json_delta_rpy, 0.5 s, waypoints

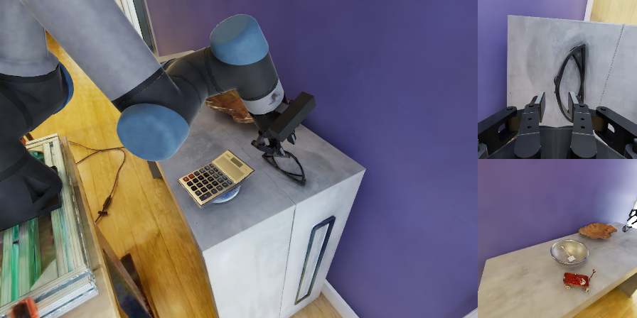R 533 -182 83, 45 6 -89, -89 -9 -46, 30. Camera 197 -531 436, 39 66 -64, 84 -54 -4

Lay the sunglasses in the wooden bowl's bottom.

{"arm": {"position": {"x": 19.4, "y": 3.9, "z": -40.3}, "rotation": {"roll": 0.0, "pitch": 0.0, "yaw": 1.0}}}
